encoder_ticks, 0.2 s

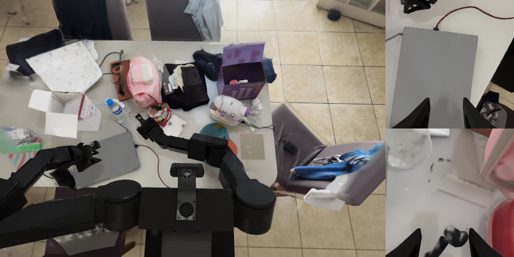R joints -40 -12 84 -64 -41 -30 34, 416 256 14, 52 53 -67, 73 -69 2, 52. L joints 33 -112 -64 119 60 -39 -19, 195 396 211, 21 -38 -90, -87 -49 1, 34. Camera 2 -17 1172, 32 0 -95, 2 -100 0
1594,1912,3002,1318,1578,1709,2437,52,2420,776,1317,3402,2733,1602,1837,34

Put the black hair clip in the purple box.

1595,1911,3001,1322,1576,1711,2433,52,2420,776,1317,3402,2733,1602,1837,34
